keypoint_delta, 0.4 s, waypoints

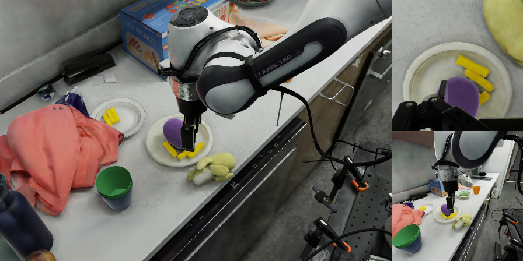R -14 726 592, 1 100 1, -18 1 -98, 88. Camera 802, -1 77 64, 100 1 0

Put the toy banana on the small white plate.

R554489451443500500551499498
